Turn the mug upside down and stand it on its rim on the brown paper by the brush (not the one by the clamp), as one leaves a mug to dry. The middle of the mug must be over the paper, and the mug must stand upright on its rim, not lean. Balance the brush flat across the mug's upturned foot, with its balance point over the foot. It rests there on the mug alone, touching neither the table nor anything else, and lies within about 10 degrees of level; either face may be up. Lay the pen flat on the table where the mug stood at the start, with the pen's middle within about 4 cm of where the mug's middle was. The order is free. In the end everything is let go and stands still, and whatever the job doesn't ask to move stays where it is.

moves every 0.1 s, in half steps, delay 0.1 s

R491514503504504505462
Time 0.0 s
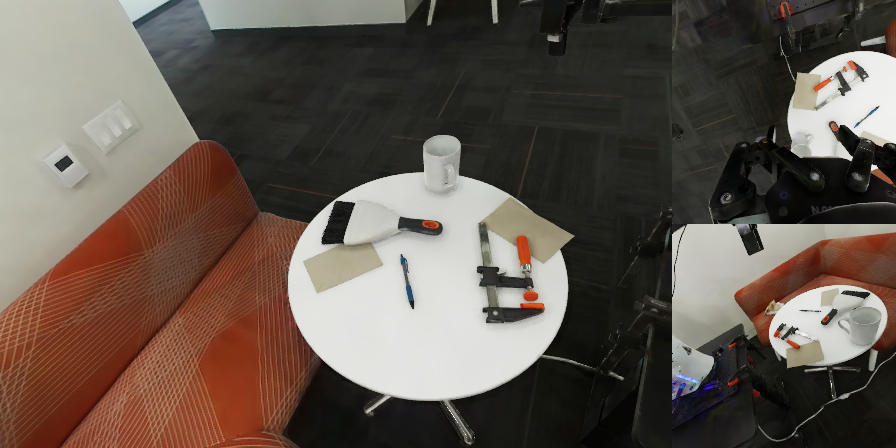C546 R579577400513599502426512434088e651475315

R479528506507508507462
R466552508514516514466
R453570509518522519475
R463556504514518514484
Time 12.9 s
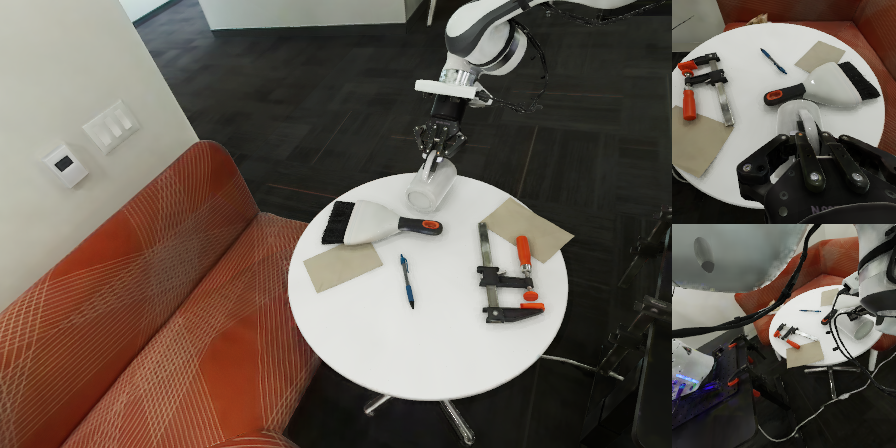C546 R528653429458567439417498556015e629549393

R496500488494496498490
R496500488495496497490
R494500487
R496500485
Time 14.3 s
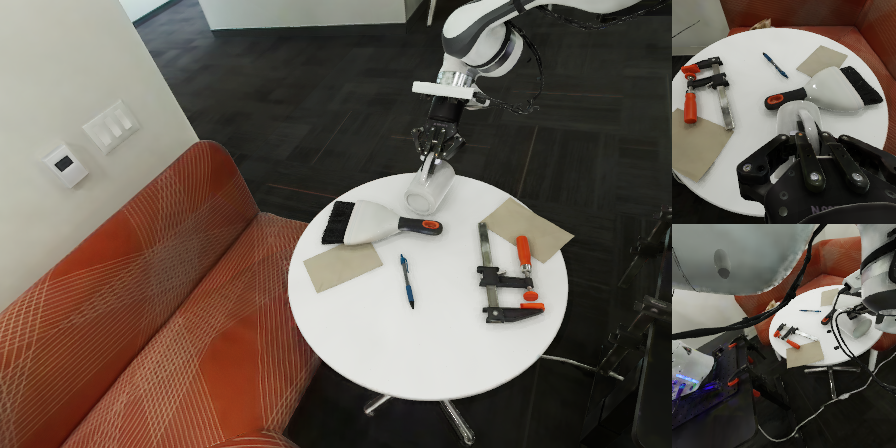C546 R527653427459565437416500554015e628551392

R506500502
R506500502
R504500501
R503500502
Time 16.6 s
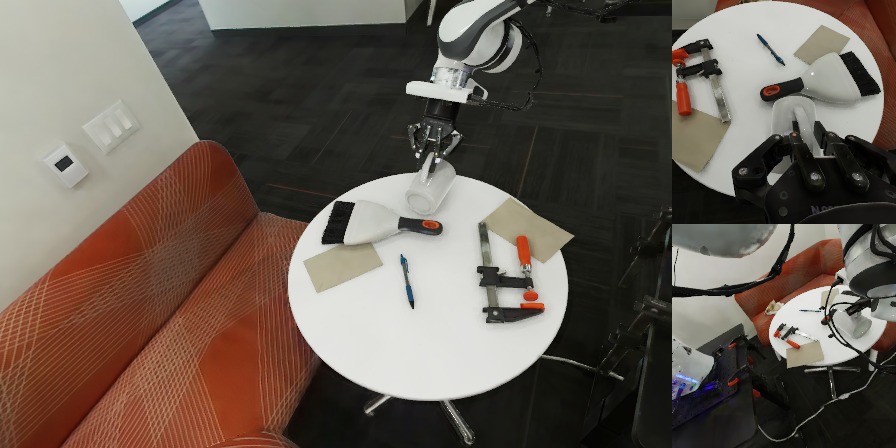C546 R526652428465579450417498555028e626540390

R516492498548500460500
R517494499550502461500
R516494501549502463500
R515494503549502463500
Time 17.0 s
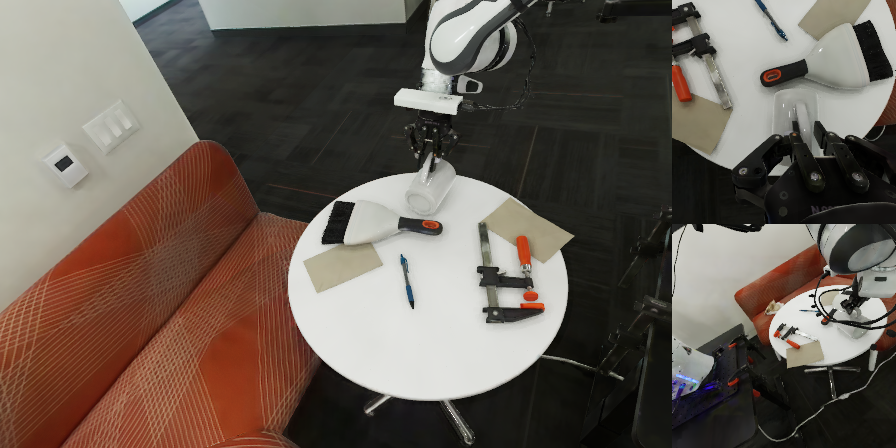C546 R526652429478592468416499554028e621529385

R515494503549502466500
R511492505549502466500
R508492503548502467500
R505492503548502467500
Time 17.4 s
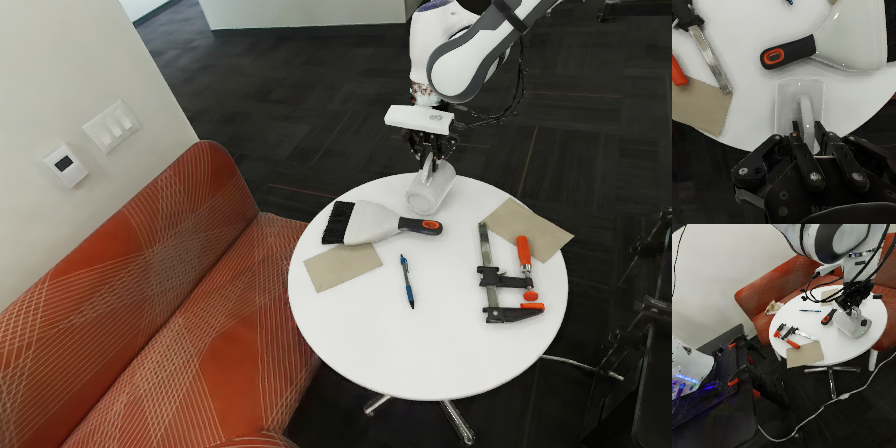C546 R529652429497600494416501554028e610520375

R502492504550502468500e420476418
R501492503549502470500e420486418
R498492503549500470500
R496492502550500471500
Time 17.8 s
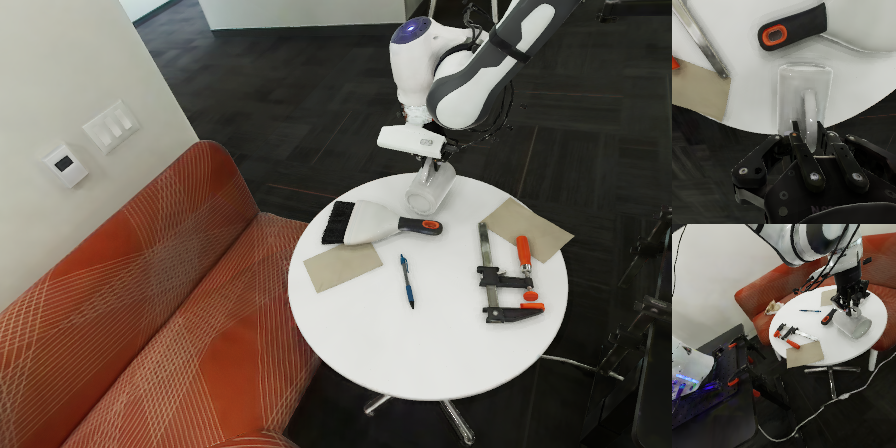C546 R530652430513598518416501555028e600517365

R498492503550500468500
R501492503550500468500
R497496505550500468500
R493500507550500468500
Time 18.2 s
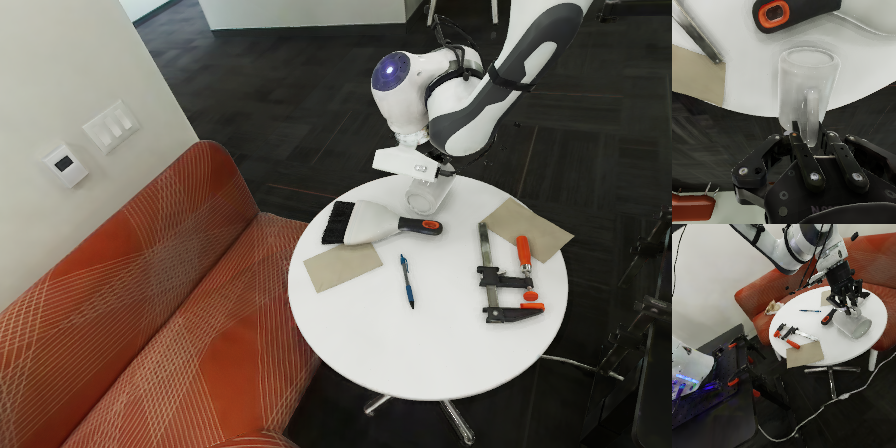C546 R531650431526588540416500555028e591517354

R489508509551500467500
R482512512553500468500
R476516515552500470500
R473520516550498471500
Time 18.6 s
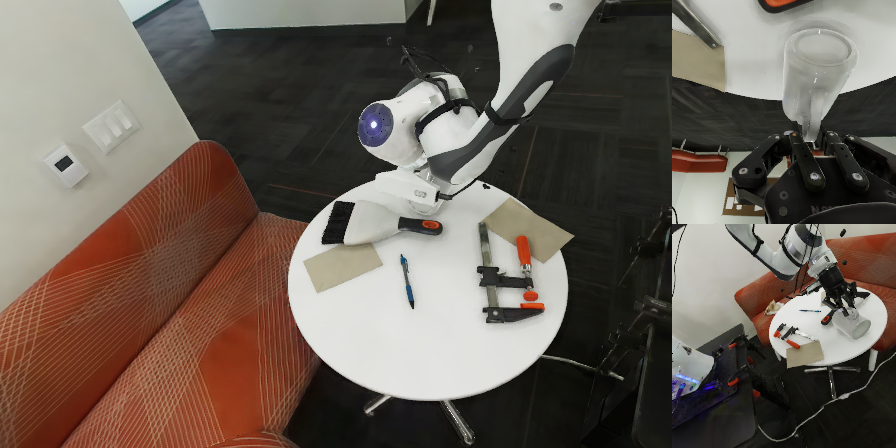C546 R534649430538574555417502555028e584521347

R470522516544496474500
R468522515539496478500
R468518515533496483500
R469514513528496487500
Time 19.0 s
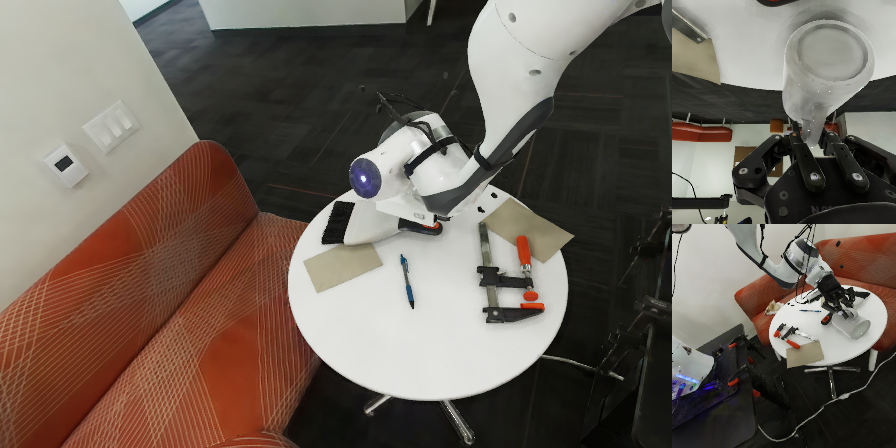C546 R535652431548555568417502556028e577532340

R469508511521496490500
R468506508516496494500
R471506504512496496500
R472506503509496497500
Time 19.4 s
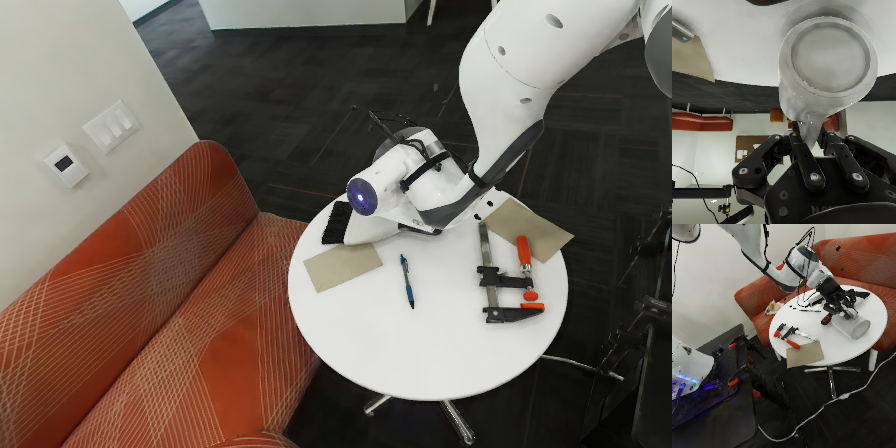C546 R534652432550549572417502556028e575537339

R473506501509496497500
R474504499508496498500
R477504499
R484502499
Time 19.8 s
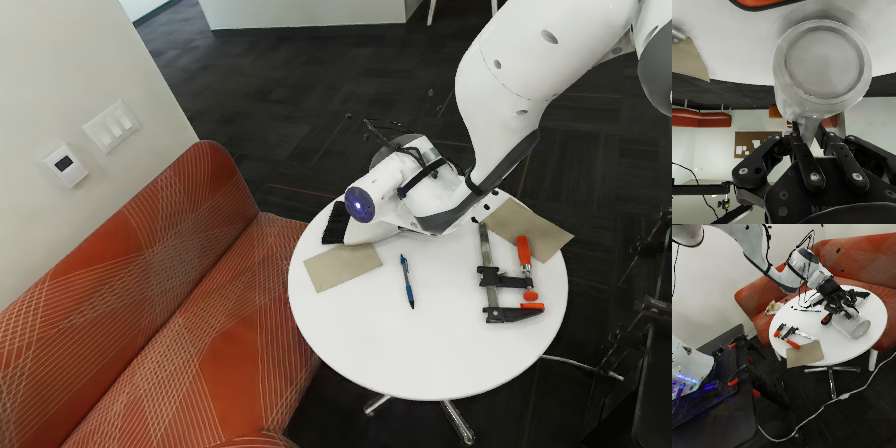C546 R532652432550545574417501555028e574540338

R491504499
R497504501
R501504498
R503506499
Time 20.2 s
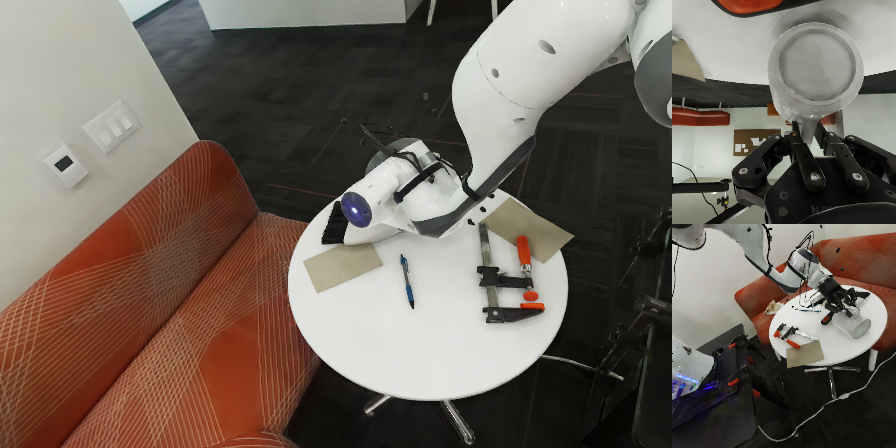C546 R530652433549543576416500554028e573541337

R504506498
R504506498
R504506498
R504506498
R504506498
R504506498
R504506498
R504506498496500502472
R504506498496500502472
R502506497496500502476
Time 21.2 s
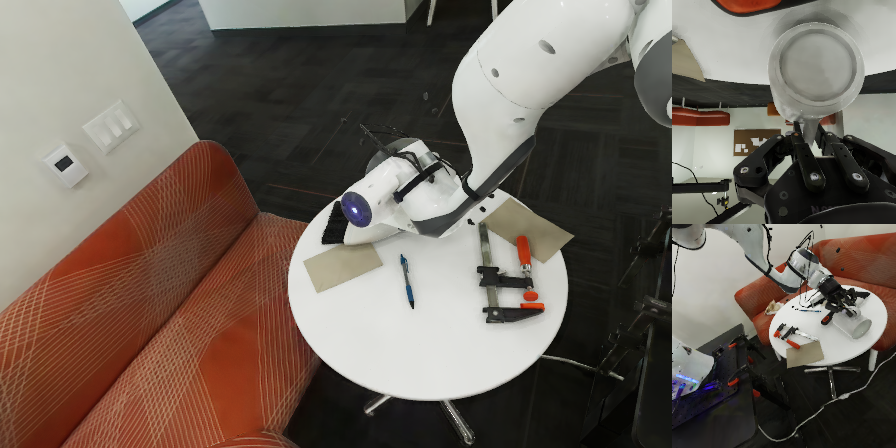C546 R530652433549543576416500554019e573541337

R503506495496502502485
R503506495497500501486
R503506495497500501486
R503506495
R503506495
R503506495
R503506495
R501494496493502503490
R499480494492502504490
R496452492486504507490
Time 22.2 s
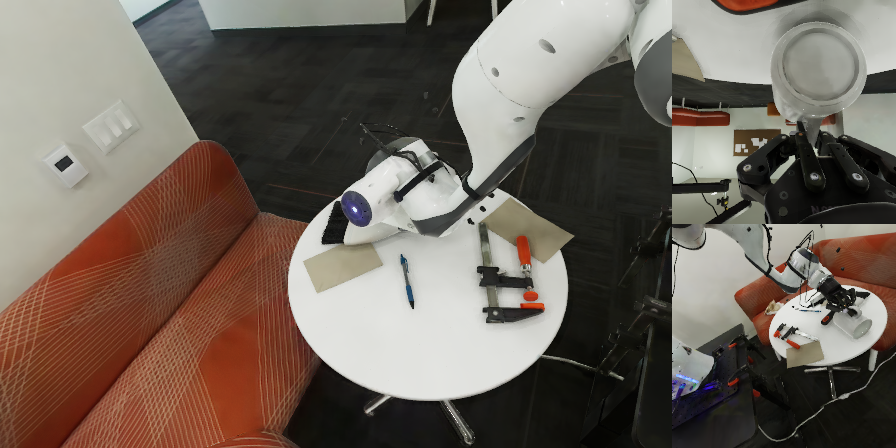C546 R530652433549544575416500555014e573541338

R492426490481506511490
R482398481470510516490
R477372477463512519490
R471382468459514521490
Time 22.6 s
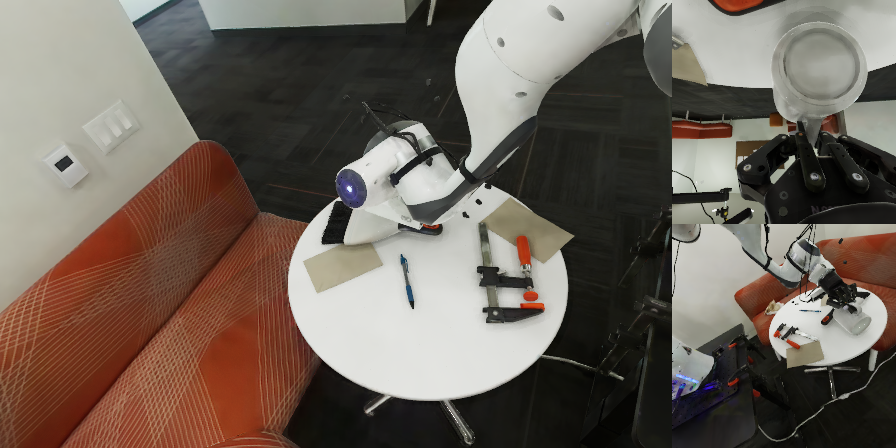C546 R527649432547554570418498557014e575535340

R467404463457516524490
R467436456457516524490
R465460452459516525490
R459472453461516527490
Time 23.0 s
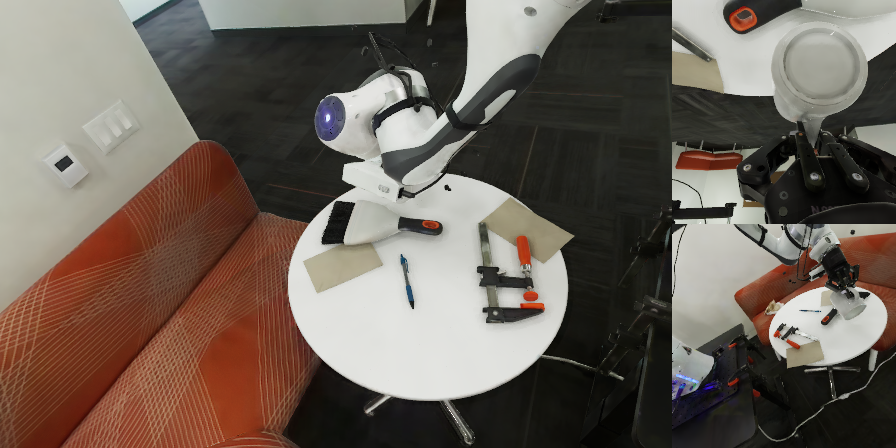C546 R521639427543574552424497565014e581525344

R453474454461516527490
R448472456462516528490
R445470456463514530490
R443470455464514532490
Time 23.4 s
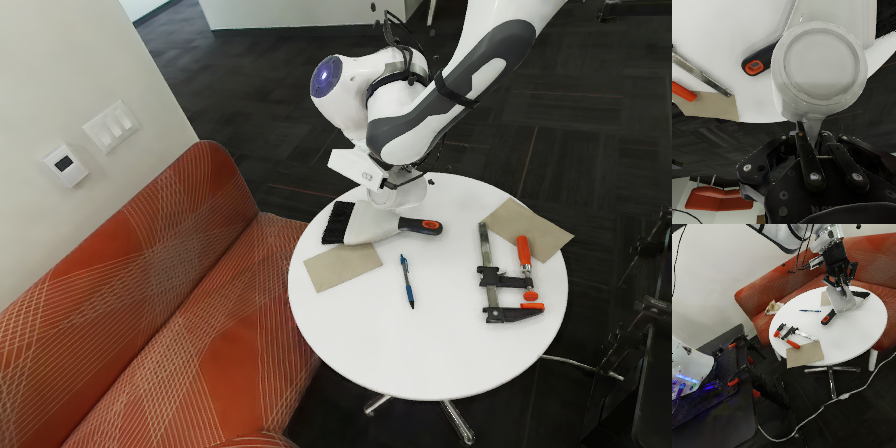C546 R514641420533588533432498574014e584523349

R445472453466514533490
R445474449468514534490
R445478446467514535490
R445482442468514537490
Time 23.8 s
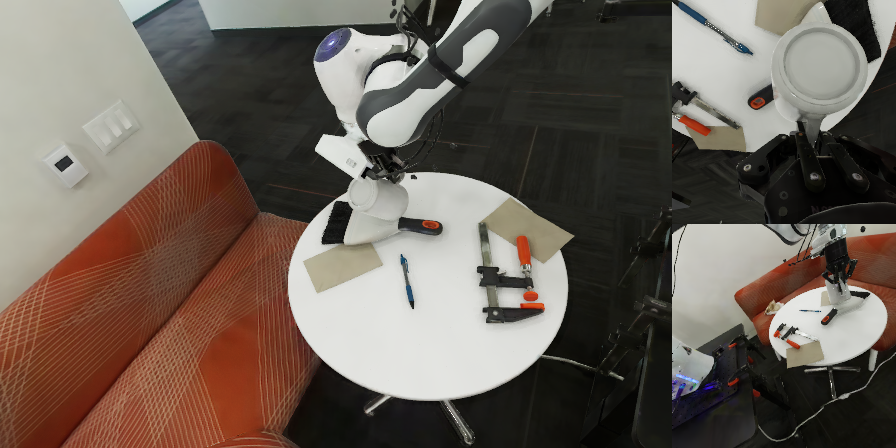C546 R506642414520596517440498580014e587522353

R450488438468512537490
R451494433470512538490
R450498431472512539490
R448502430473512540490
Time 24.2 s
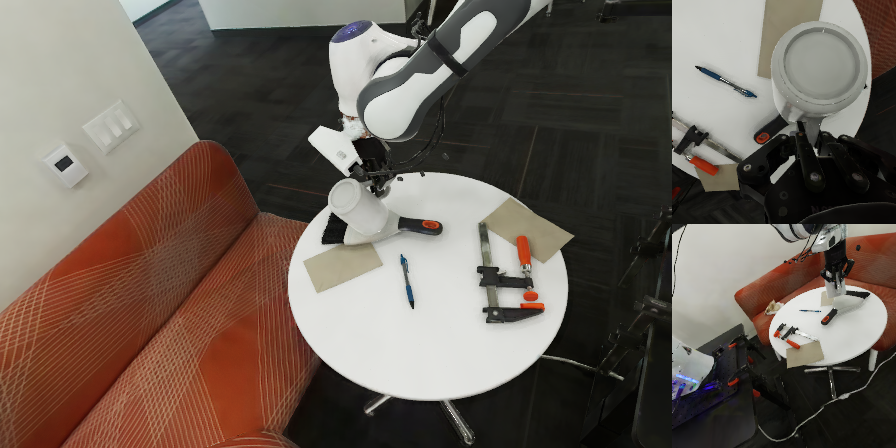C546 R496644407500600502449499586014e590522357

R447504431475512541490
R463498447481506528490
R466498453485506526490e508496506
R466496458486504524490e506498506
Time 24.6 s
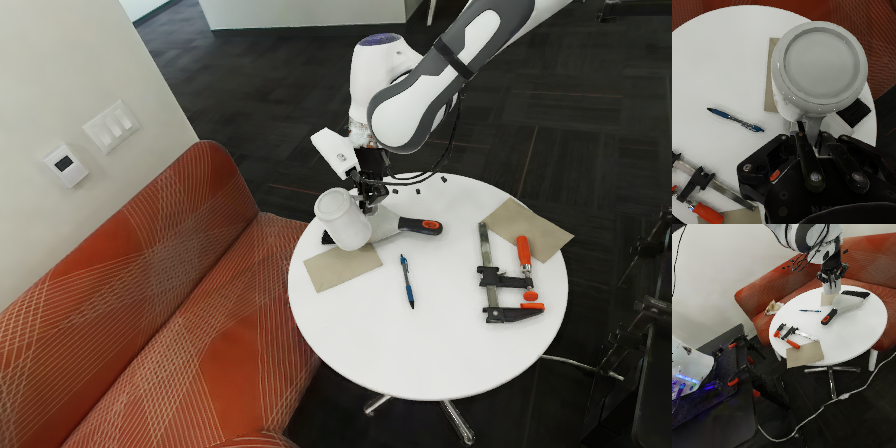C546 R488648397478597490458499591014e592522361

R461496457487504523490
R473492465492500516490
R477492470493498514490
R479490474493498514490
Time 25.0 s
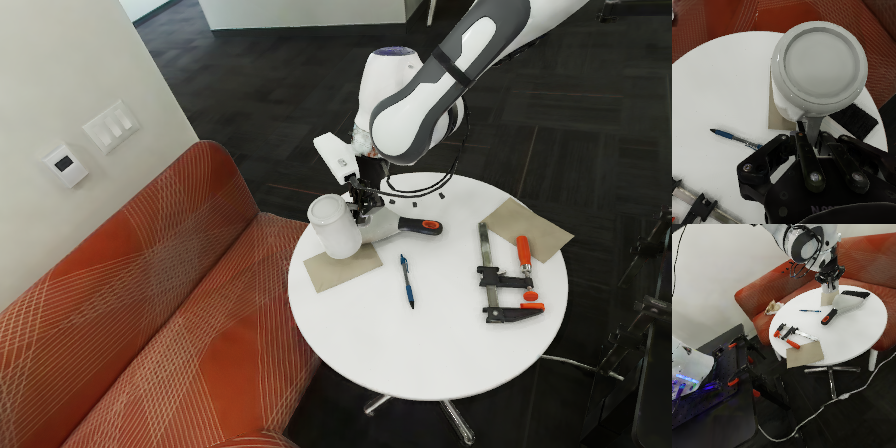C546 R483650393468594487463500593014e592524362

R478488476493498514490
R479488477494498513490
R481488478495496511490
R481488478496496509490
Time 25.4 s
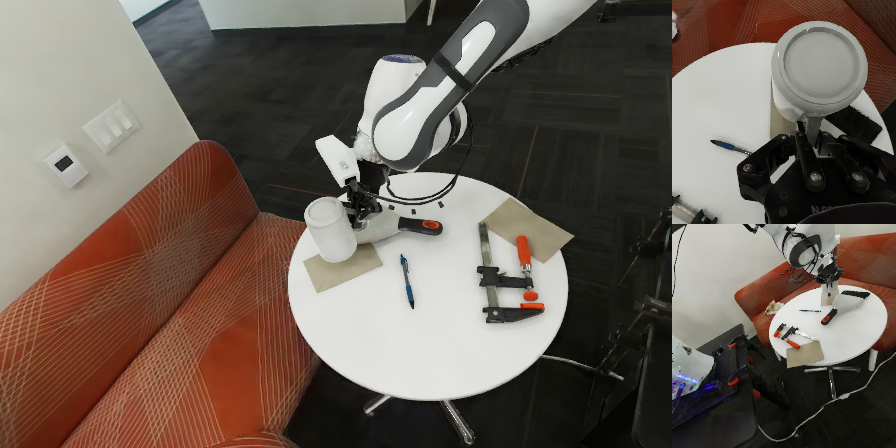C546 R481651391462591486465500594014e593525364

R481488478495496511490
R479488477495498511490
R484488480496496509490
R488486485498494506490
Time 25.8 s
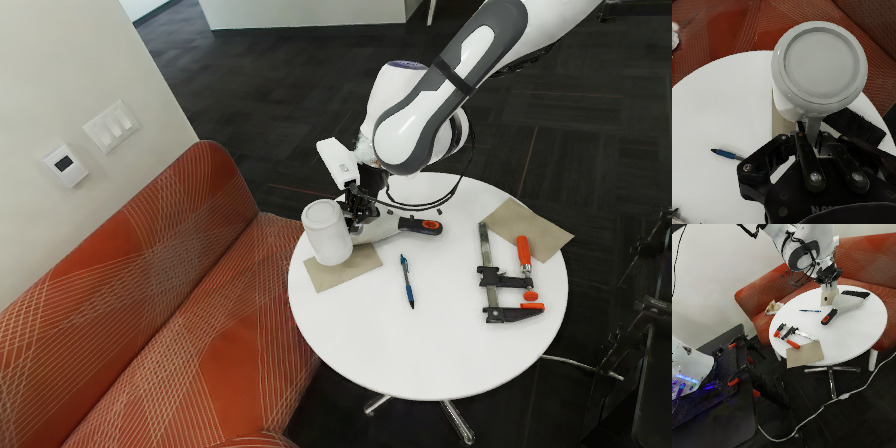C546 R479652389457589485467500594014e593527365

R492484487498494503490
R493482488499494502490
R493480488499492502490
R493480488499492502490
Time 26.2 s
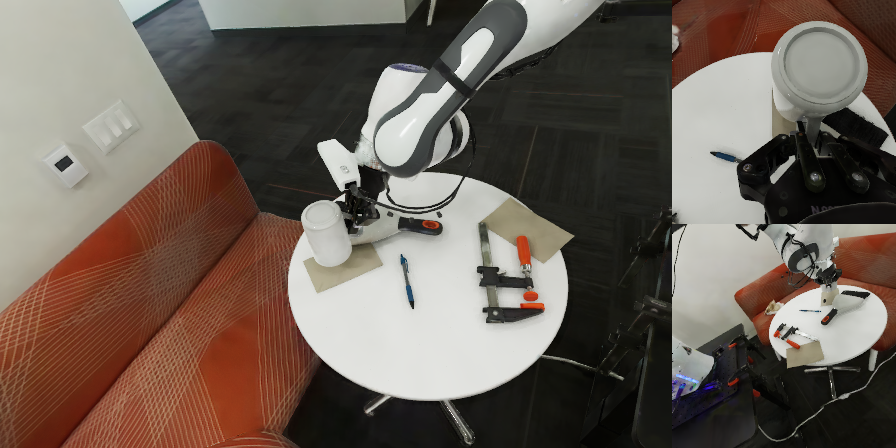C546 R479653389456589485467500595014e593527365

R494482491499494502490
R497484493
R501488498
R503492499
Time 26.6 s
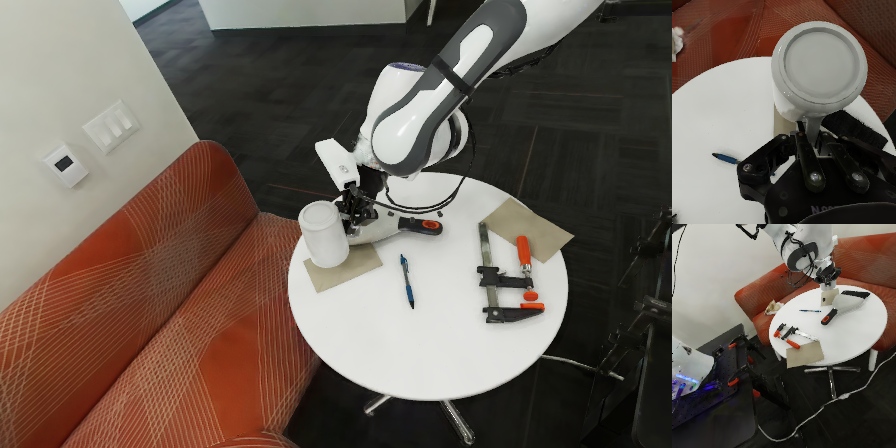C546 R477651387455588484465500594014e593527365

R506496499
R506498499
R504500498
R503502499
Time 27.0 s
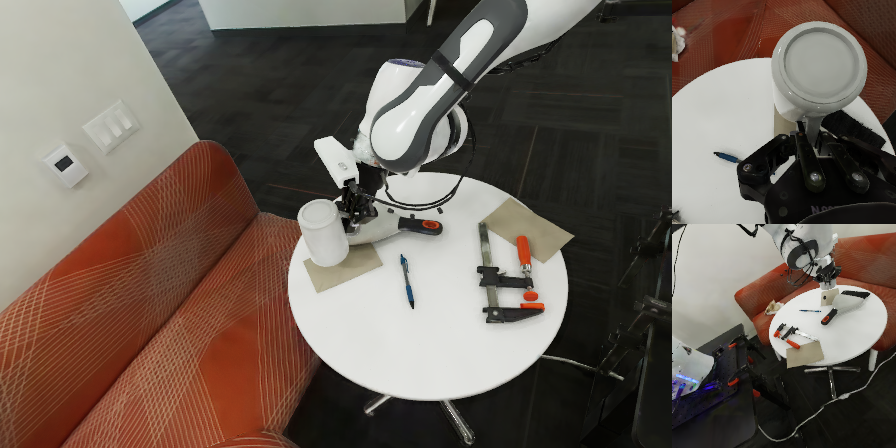C546 R477650387456588483465500594014e594526365

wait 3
R502516501
R502528501
R502548501
R499560502
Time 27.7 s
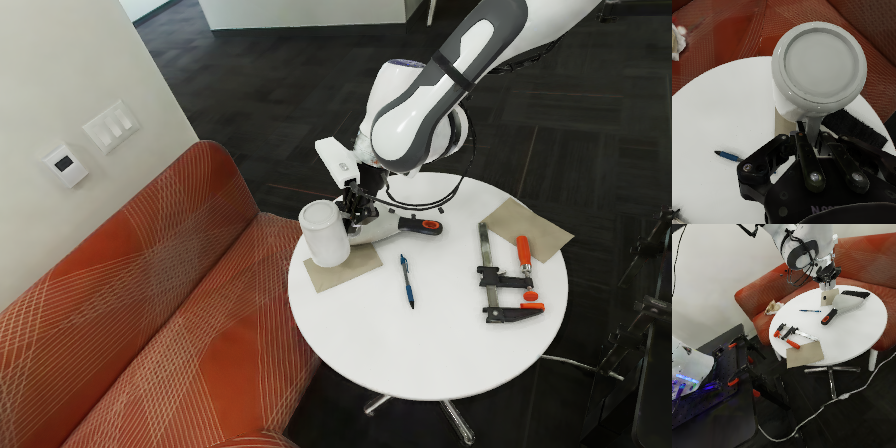C546 R478651387456588483464501593014e594527365

R494560501
R488556504
R480548508
R476542511504502505490
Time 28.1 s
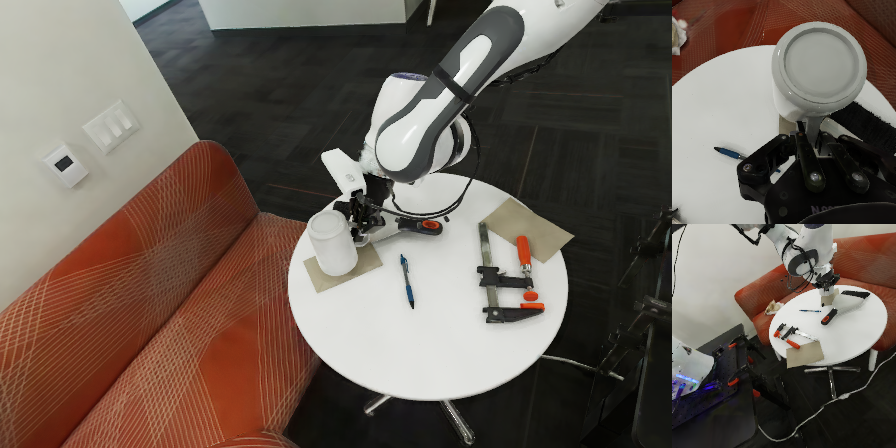C546 R481657386458589481464503593014e593530366

R475536512506502506490
R475534512506502506490
R475534512506502506490
R475534512505500503490
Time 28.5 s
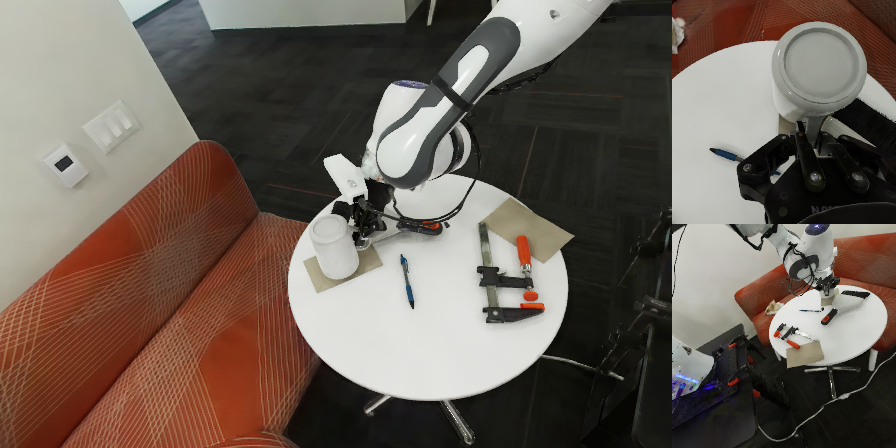C546 R481661386458589481464503593014e592532367

R474530509505500503490
R474530509507500504490
R476528508505500503490
R477526509505500503490
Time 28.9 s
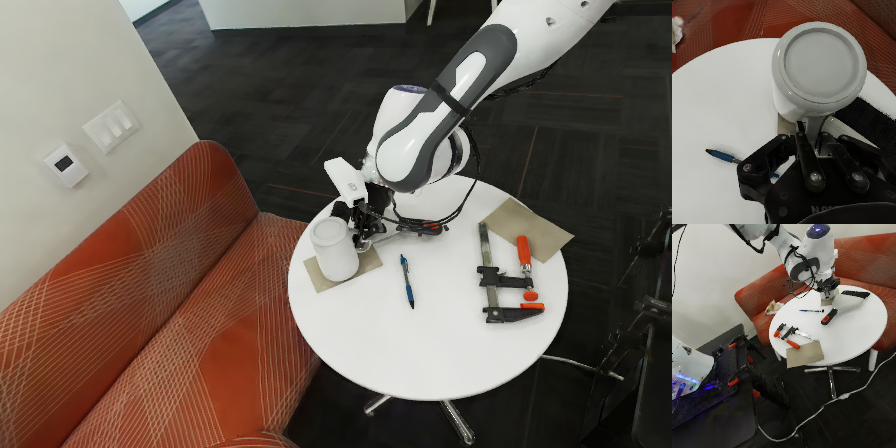C546 R481663386458589481464503593014e592534367

R479522510507502504490
R479520510507502504490
R479518510507500504490
R479518510505500503490
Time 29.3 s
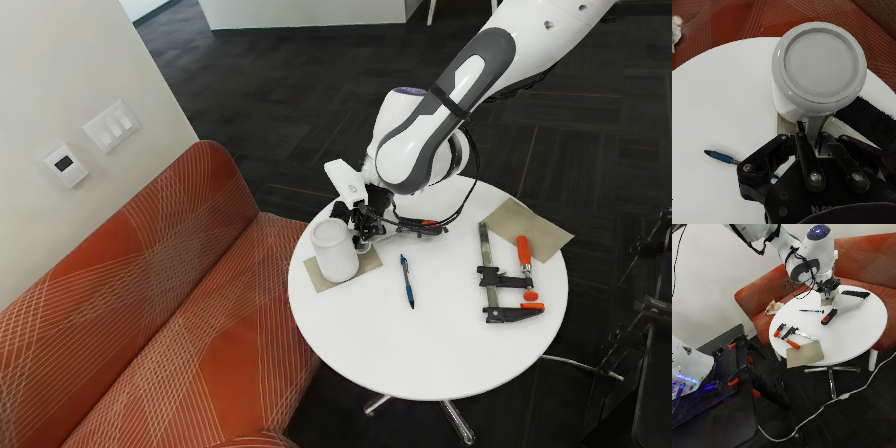C546 R480664386458589481464503593014e591535367

R481516507
R486514507
R492508504
R498508503
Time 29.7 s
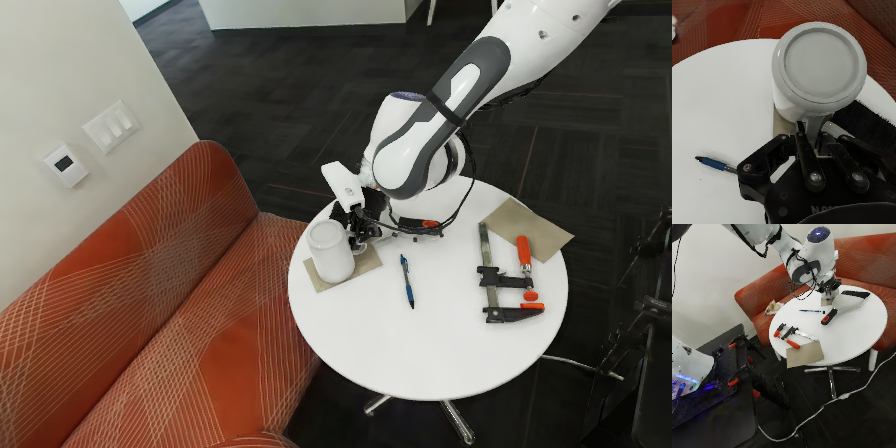C546 R478665387456588483464501593014e590537366

R503506502
R504506501
R506504499
R506504499
R506504499
R506504499
R506504499
R506504499
R506504499
R506504499500502500524
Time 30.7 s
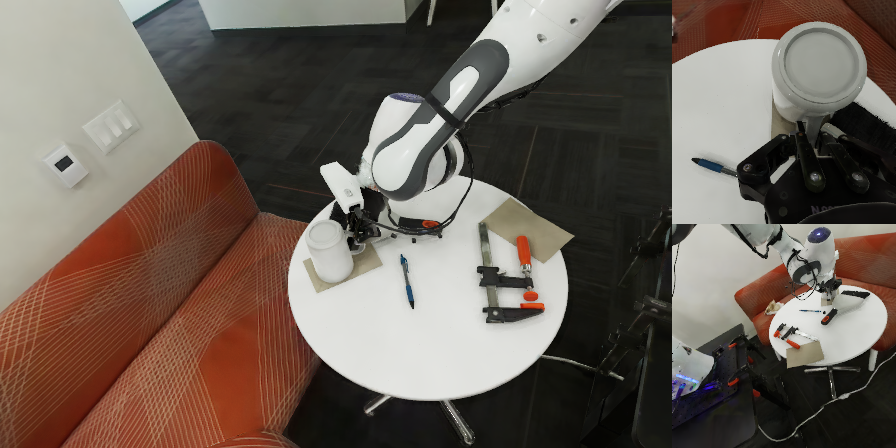C546 R477665387456588483464500593014e590538366

R506504499500502500524
R506504499500502500523
R502498497500500500514
R498492496500500500506
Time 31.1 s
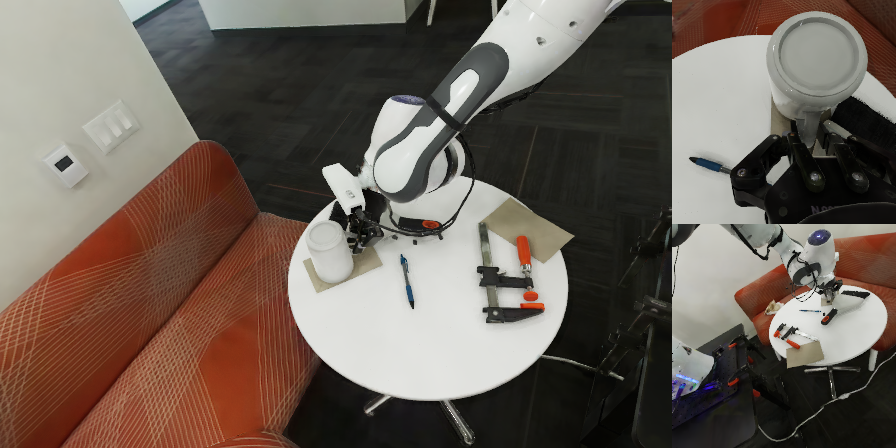C546 R478667388457589483465500594032e590539367

R498488496
R498488496
R498490496
R498490496
R499492497
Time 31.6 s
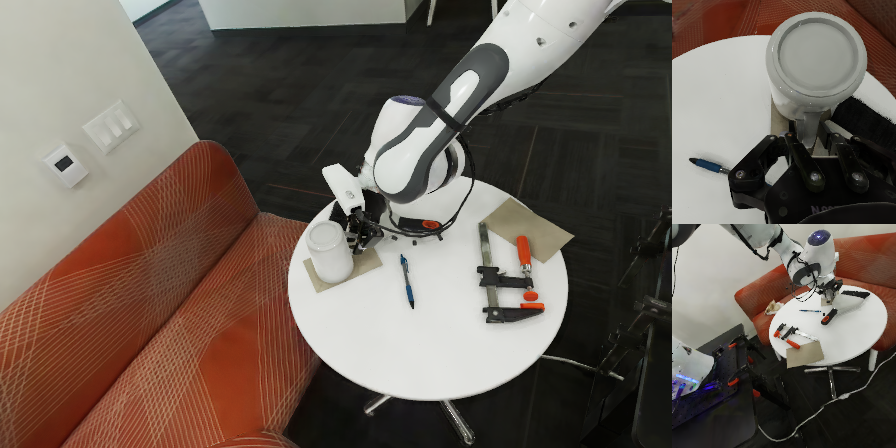C546 R478667388456588484465500594038e590539366

R502494497
R504496498
R513486499
R519476501
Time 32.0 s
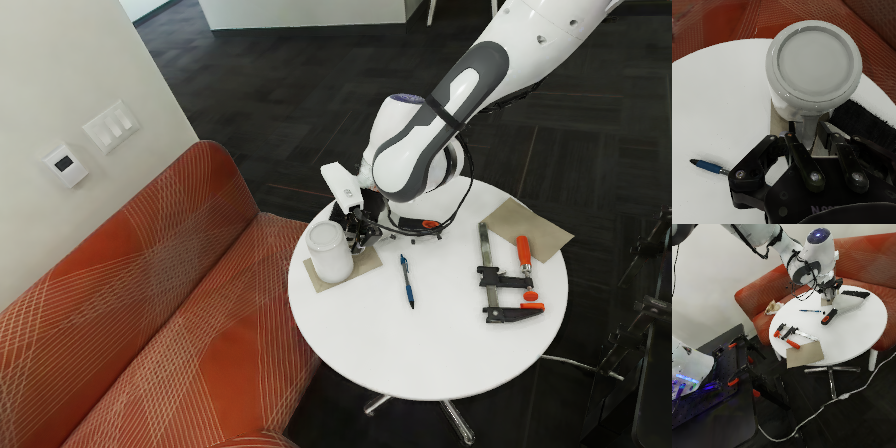C546 R477666388456588484465500594038e590538366

R533452505498498499500
R545432508498496499500
R555432501500482493500
R564442487502468487500
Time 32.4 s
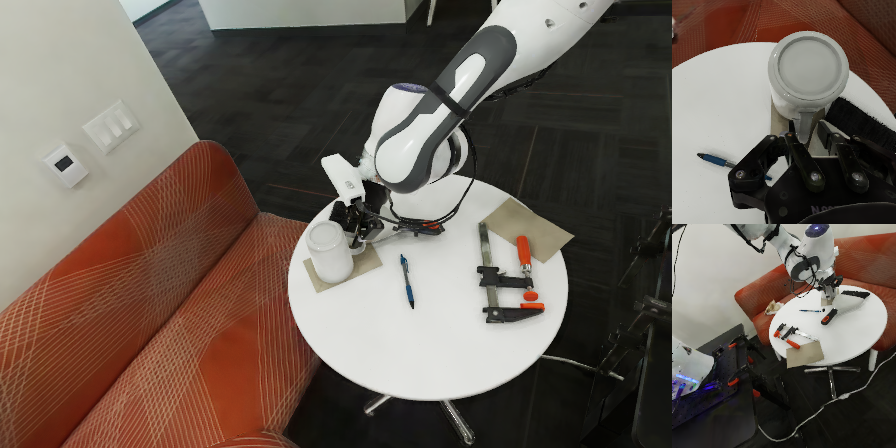C546 R479660389456588484464499593038e592533366

R561464473506456484500
R554482466507450483500
R548496465508448484500
R546502468510446485500
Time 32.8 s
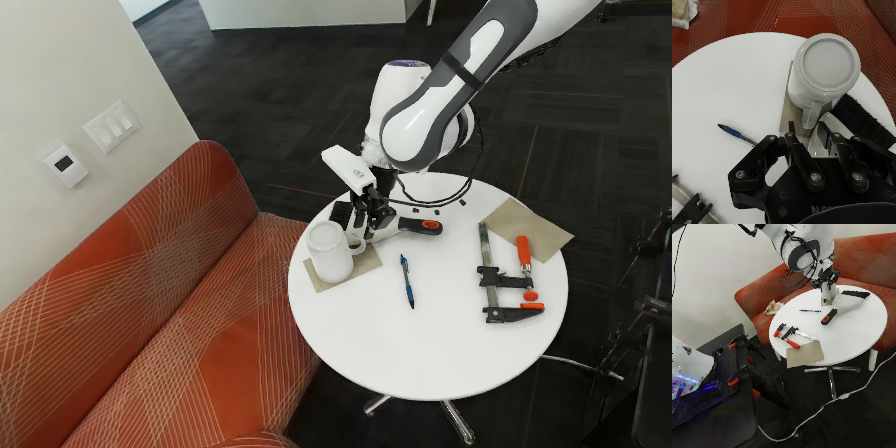C546 R486654386466592479448500585038e595525366

R542506470512446486500
R539506471513446484500
R538506472514446486500
R537504474516446487500
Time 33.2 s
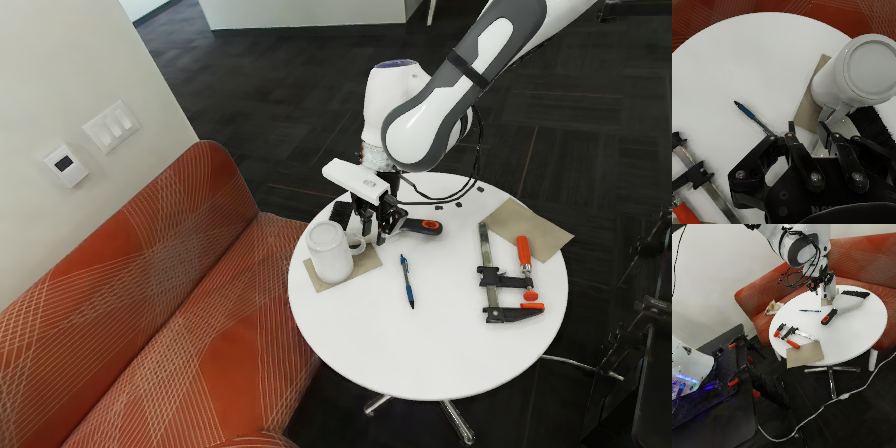C546 R491654381477595477431500572038e595523365

R537506474518446488500
R538508475518446488500
R541510475517446489500
R540510476517446489500
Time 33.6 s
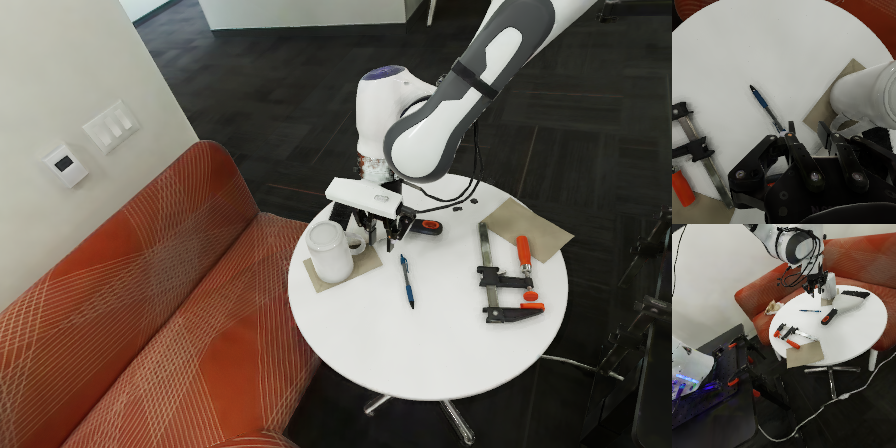C546 R495656376489598482414500551038e593521361

R542510477518446491500e487478465
R539510478518446491500
R530506484513458494500
R526504486512462496500
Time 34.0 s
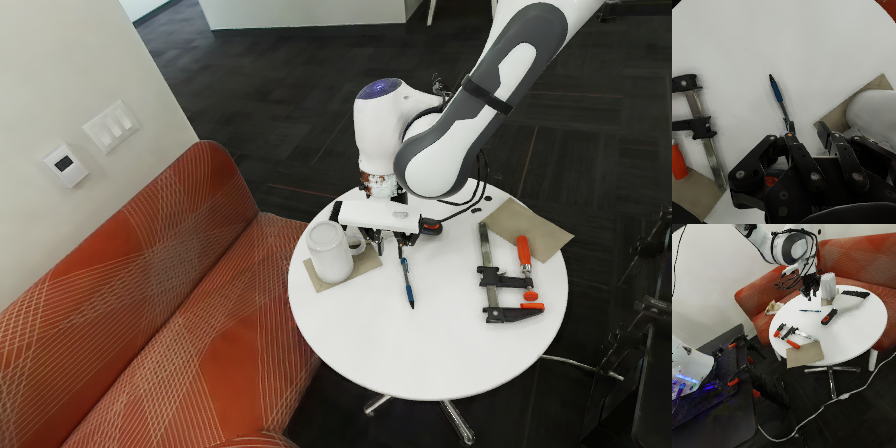C546 R500658372496599489405500530038e592519357

R526504491511464498500
R524506492511466498500
R520506492510468499500
R517506489510468499500
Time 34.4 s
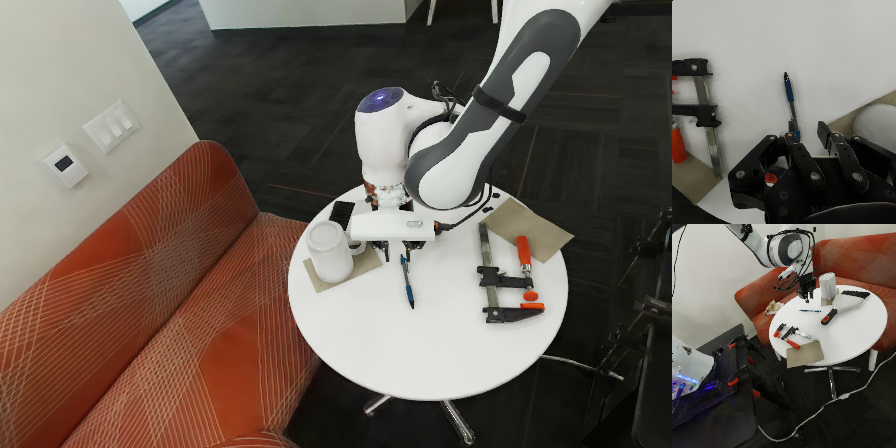C546 R503659369500600494401501516038e591517355

R514504490509470501500
R513504492509472501500
R512502493508474503500
R509502497506480502500
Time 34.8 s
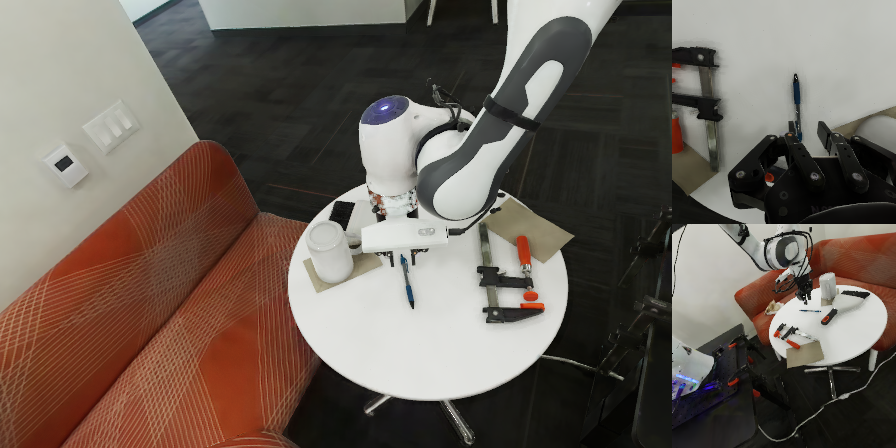C546 R505660367501600498400501505038e591516353

R507500500503486502500
R503498502502490501500
R501498506502490501500
R499498504502490501500
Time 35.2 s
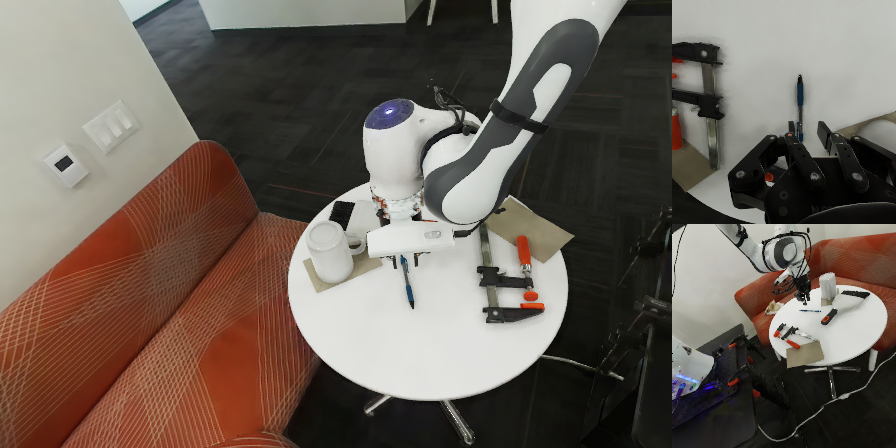C546 R506660367501600499400501502038e591515352

R501500503500490500500
R500500500500492500500
hold
hold
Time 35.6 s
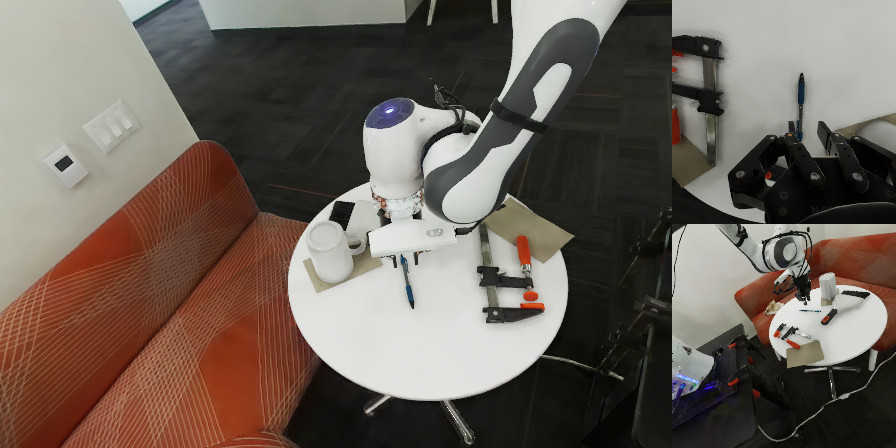C546 R506660367501600500400501498038e591515352

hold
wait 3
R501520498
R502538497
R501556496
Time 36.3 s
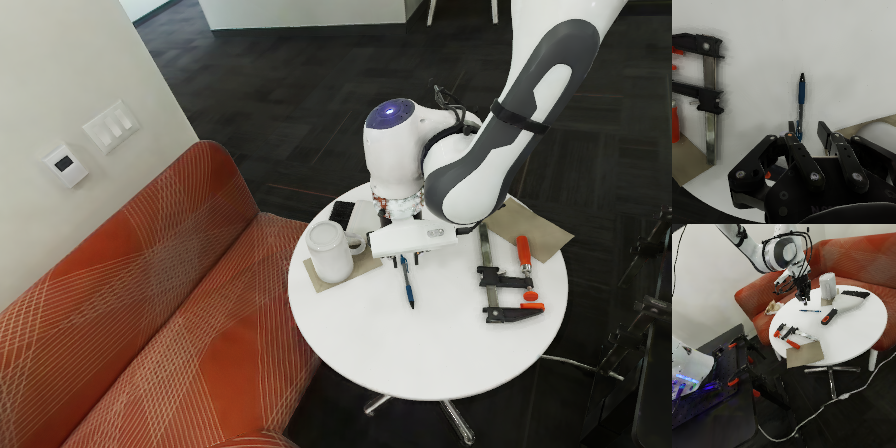C546 R506660367501600500400501497038e590515352

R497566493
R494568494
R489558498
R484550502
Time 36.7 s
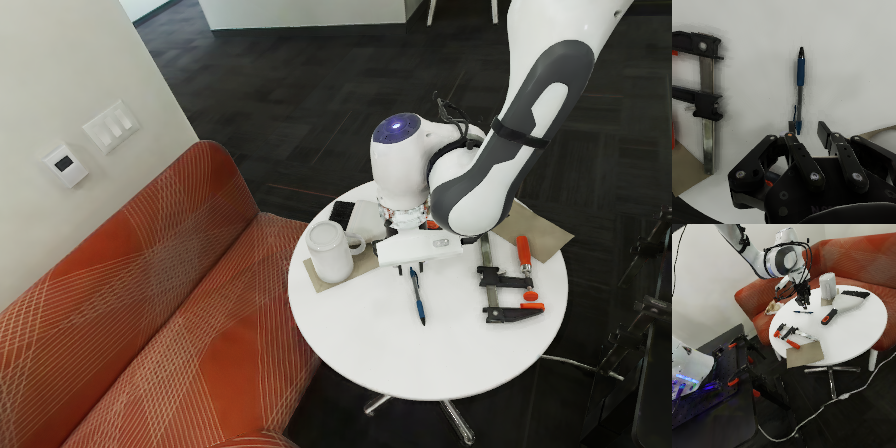C546 R508666367501600500400501496038e589518352

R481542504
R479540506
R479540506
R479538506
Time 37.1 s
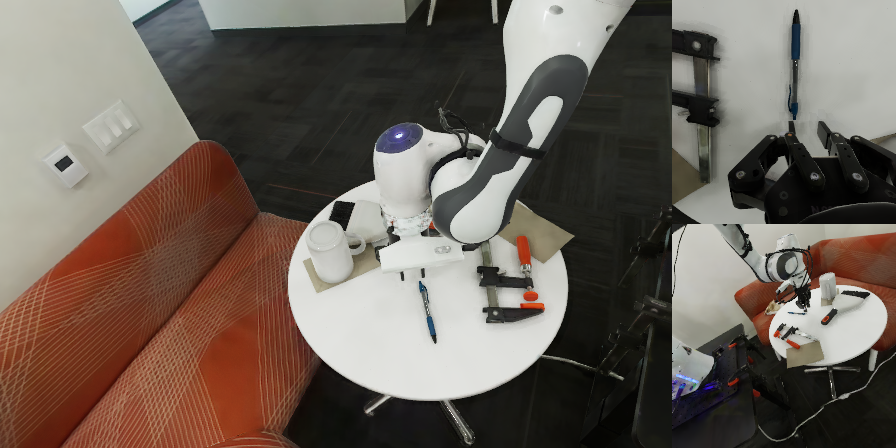C546 R509670366501600499400501496038e587521352

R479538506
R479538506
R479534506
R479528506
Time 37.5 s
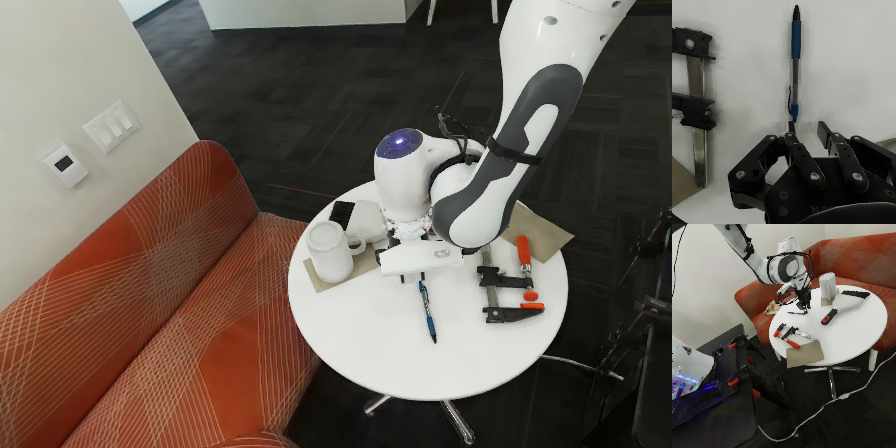C546 R509673366501600499400501497038e586523352

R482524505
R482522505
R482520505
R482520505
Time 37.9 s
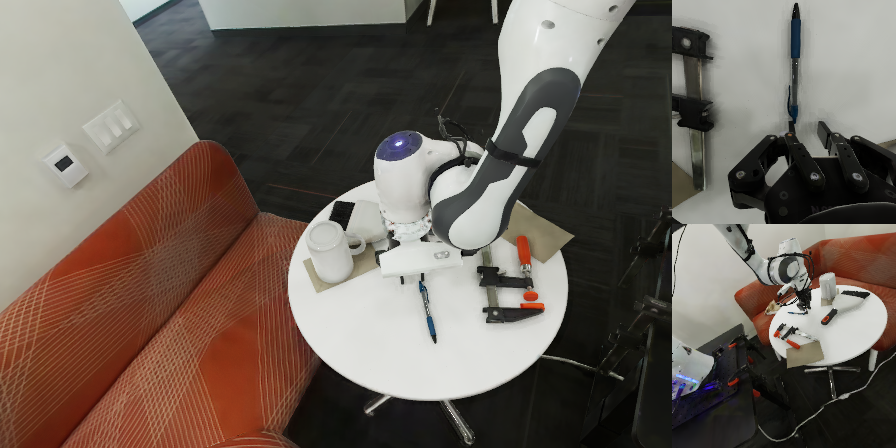C546 R508674366501600499400501497038e586524352

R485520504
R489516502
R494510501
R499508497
